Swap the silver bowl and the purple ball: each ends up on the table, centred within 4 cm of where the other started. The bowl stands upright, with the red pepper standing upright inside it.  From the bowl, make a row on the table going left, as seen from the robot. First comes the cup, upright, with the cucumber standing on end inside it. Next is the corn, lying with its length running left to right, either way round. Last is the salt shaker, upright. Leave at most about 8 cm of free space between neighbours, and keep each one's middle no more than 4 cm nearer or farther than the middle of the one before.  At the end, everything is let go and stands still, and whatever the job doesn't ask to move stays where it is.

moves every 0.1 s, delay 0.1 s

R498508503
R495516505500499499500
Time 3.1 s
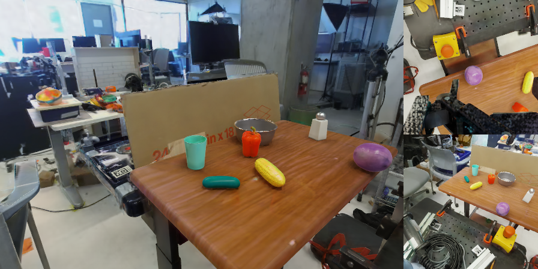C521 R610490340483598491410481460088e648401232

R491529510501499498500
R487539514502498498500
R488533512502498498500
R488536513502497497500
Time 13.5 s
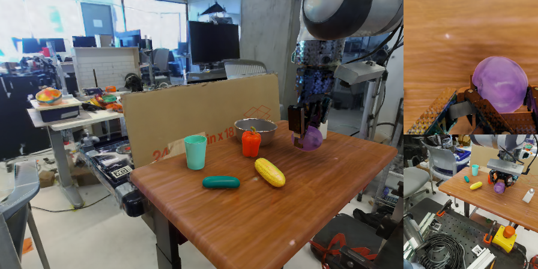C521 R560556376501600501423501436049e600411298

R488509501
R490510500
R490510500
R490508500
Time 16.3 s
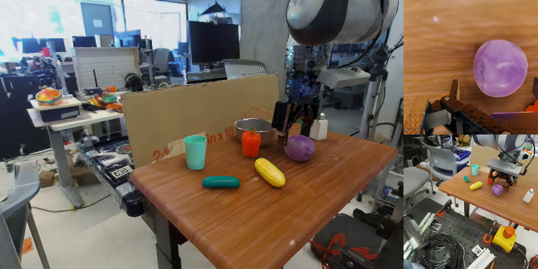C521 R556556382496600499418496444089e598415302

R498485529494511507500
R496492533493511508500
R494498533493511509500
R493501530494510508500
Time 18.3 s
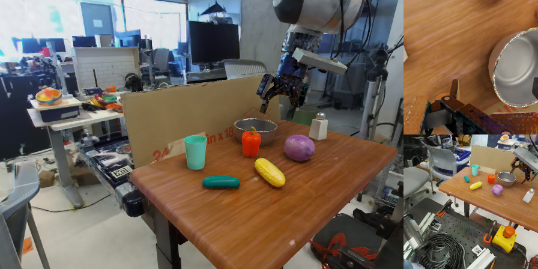C521 R552550408474596494407474473089e602426316

hold
hold
hold
hold
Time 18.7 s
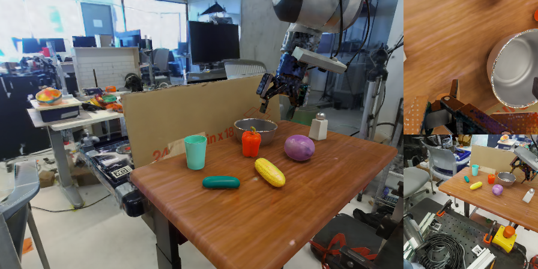C521 R552550408474596492408473473089e602426316

hold
hold
hold
R499507501500500500463
R497514502500500500463
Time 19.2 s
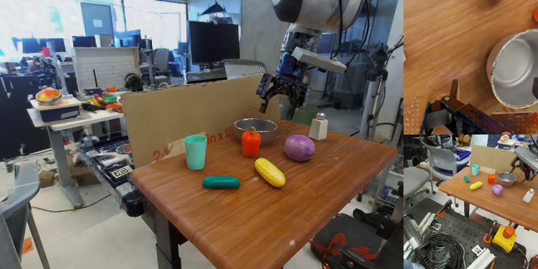C521 R552550408474596492408473473086e602427316

R496520501500500500466
R494523502501500500477
R494521503502501500487
R494517504
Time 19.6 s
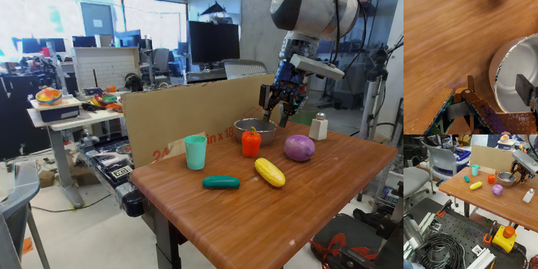C521 R551556407474596490408473473052e601429318

R496510505502501501460
R497505505502501501460
R498501506502501501460
R498499505503501501462
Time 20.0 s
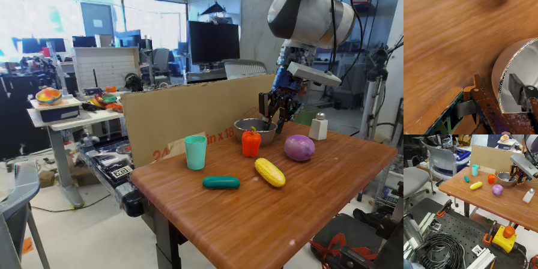C521 R550558407475596490408473473028e600431319

R498499504502501501472
R499500504502501501483
R499500503502500501493
hold
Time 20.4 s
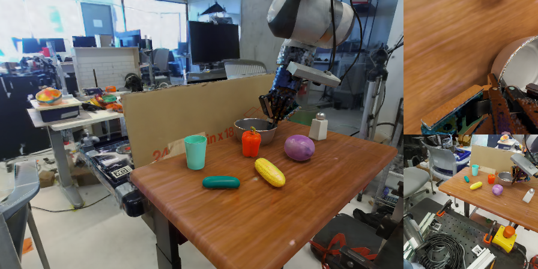C521 R550558408474596492407473474004e600431319

R501492499
R502484496
R502471495
R502459494
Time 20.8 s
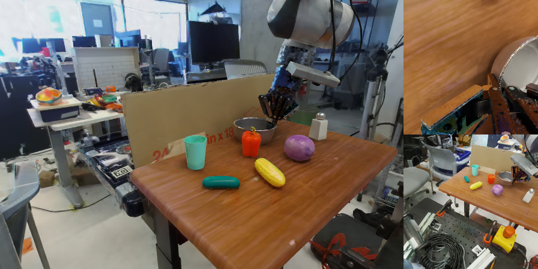C521 R549557409473596493408472474004e600430319

R503463493
R505473489
R507484487498500498497
R508493486497500498497
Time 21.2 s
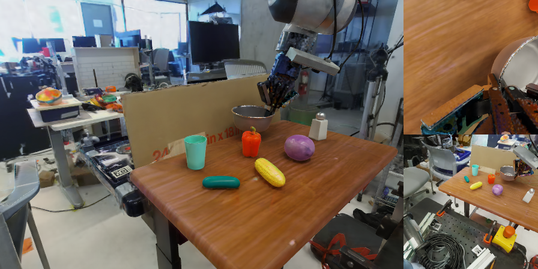C521 R548549411472596495408471473004e601428317

R509496486497500497497
R508495487497500497497
R508494489498500498497
R506493493
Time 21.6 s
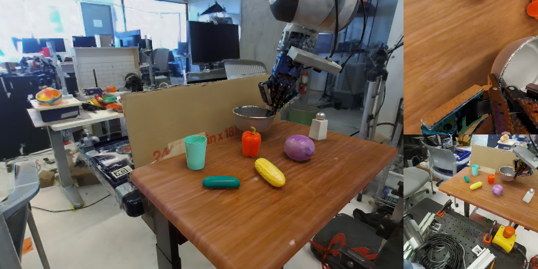C521 R549549408472596493408471474004e602426316

R505495495
R502498498
hold
R499502501
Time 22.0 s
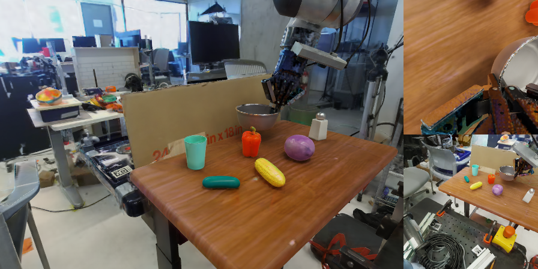C521 R550547407473596492408472474004e602425315

R499503501
R499502502
R499502503
R499502503
R499502503
R499502503
R499502503
R499502503
R499502503
R499502503
R499501503
R499501503
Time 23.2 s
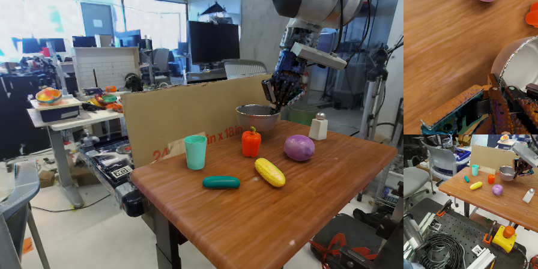C521 R550547406474596492408472474004e602424315

R499500503
R499500503
R499500503
R499500502
hold
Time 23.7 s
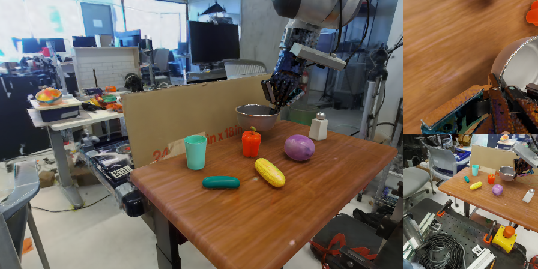C521 R550548407474596492408472474004e602425315

hold
R501492500500499500497
R501483499
R505475496500496500497
R510469490499494500497
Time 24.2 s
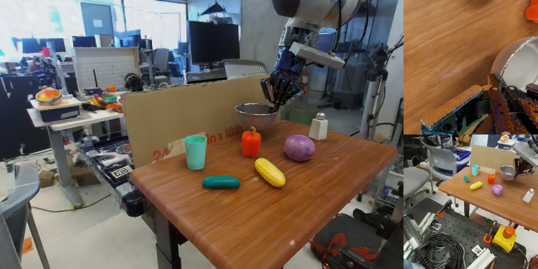C521 R550546408473596494408473473004e602425315

R519468481498492500497
R526469474498490500497
R536476466498487500497
R543483458498485500497
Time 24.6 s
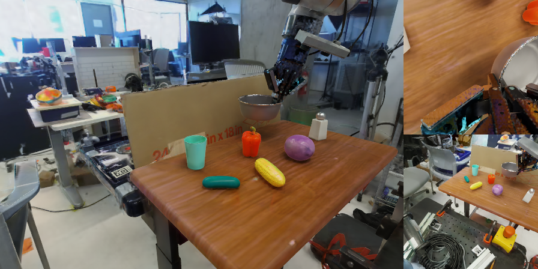C521 R554539408475596493409474467004e604421312

R541488457498486500497
R542491454498485500497
R542493453498484501497
R543494451498483501497
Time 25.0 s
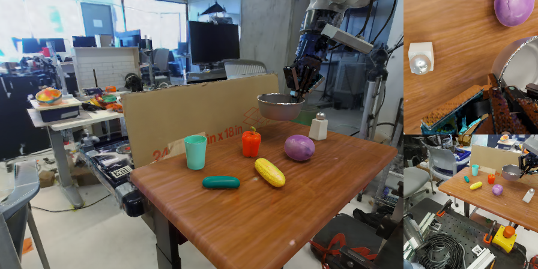C521 R565538401476597489414474456004e609415308

R545494451498482501497
R546493451498481501497
R544493452498482501497
R543495452498482501497
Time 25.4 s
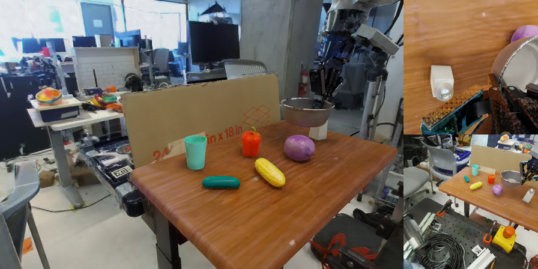C521 R578540392479597485422474443004e613411304

R541498452499483501497
R537505455499484501497
R534510458499485502497
R527517465500486502497
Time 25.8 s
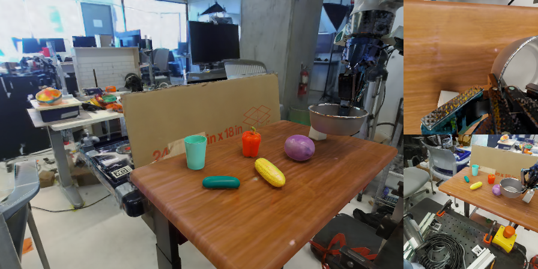C521 R589542383481596481431473433004e617408301

R522522472501488501497
R514516479501491501497
R509517484501492501497
R505517489501493501497
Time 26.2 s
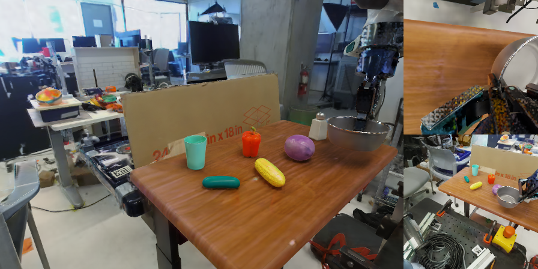C521 R594548378483596479436473428004e618408302

R505518491501493501497
R503514492500494501497
R502513492500496501497
R501511493500497501497
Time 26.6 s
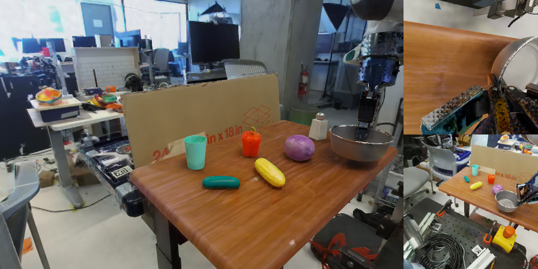C521 R595553378484596478439473426004e617410303

R500510495501497502497
R500509495501497502497
R499508495500497502497
R498507494500498502497
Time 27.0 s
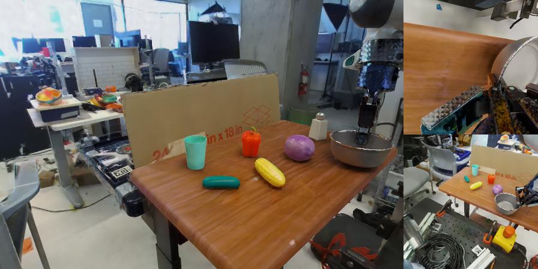C521 R596556377485596479439474425004e617411305

R498505495500498502497
R497504496501498503497
R497502496501498503497
R497501495500498503497
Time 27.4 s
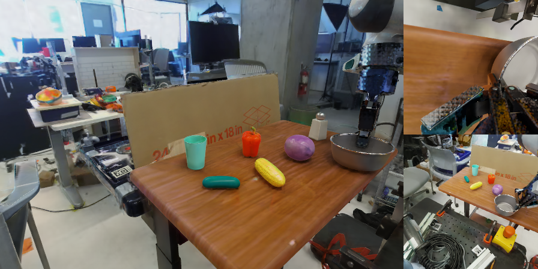C521 R596558377485597479439474425004e616412306

R496500495500498503497
R496500495500498503497
R496500495500498503497
R497501495
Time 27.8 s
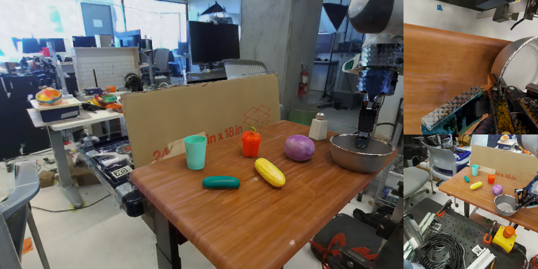C521 R596558377485596479440474425004e616412306

R499500496500499502540
R500500496500500501540
R500500497500500501540
R499500497500500501540
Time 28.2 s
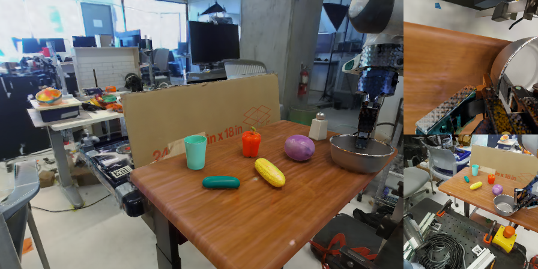C521 R595558377483596478441473424026e617412306

R499499497500500500540
R500499498500500500540
R500499499501500500540
R500498499501500500534
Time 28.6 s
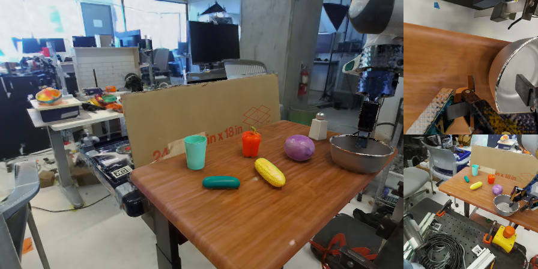C521 R595558376483596478441472424064e617412306

R500498499500500500524
R500497499500500500515
R500497499500500500505
R500497499
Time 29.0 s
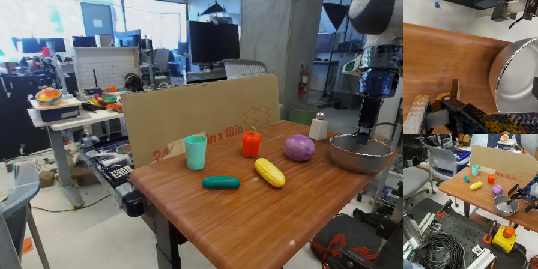C521 R595558376483596478441473424088e617412306

R500498499
hold
hold
hold
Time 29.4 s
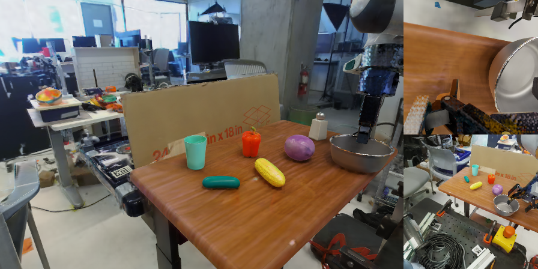C521 R595558376483596479441473424088e617411305

hold
R501493501
R501485503
R493480503501501498500
R486478503502501497500
R472481500504502495500
R461485497505502493500
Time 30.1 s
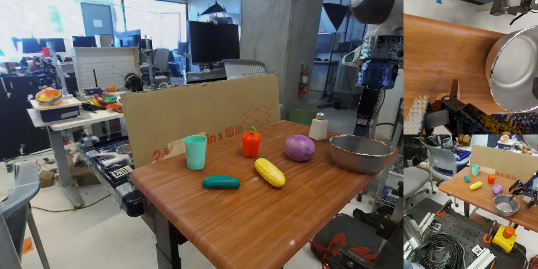C521 R592552378483597482441475423088e617409302

R469492496504502493500
R467496496505502492500
R466499498507503491500
R471500500507504492500
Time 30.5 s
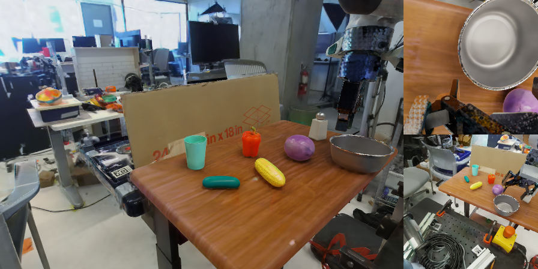C521 R581549377487598485440480423088e613408299

R466500499507504492500
R467500500507503492500
R473500501506503493500
R476500502506503494500
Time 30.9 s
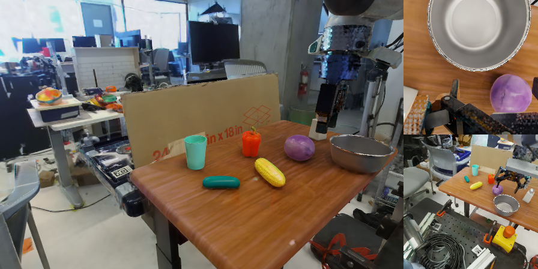C521 R569549375493599492437490423088e609408297

R481501503505503495500
R484501505505503495500
R487502505504503495500
R489502506504502495500
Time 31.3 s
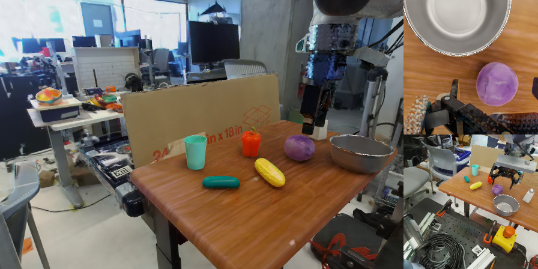C521 R563548374495600496436493423088e607408296

R491502507503502496500
R492502508503502496500
R492502509503502496500
R491502510503502496500
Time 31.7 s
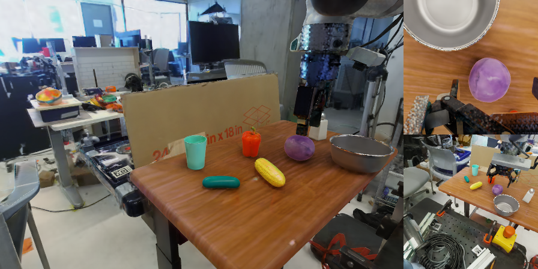C521 R560548373497600497436496424088e605408295

R491503510503502496500
R494503511503502497500
R497504511502501497500
R499505511502501497500
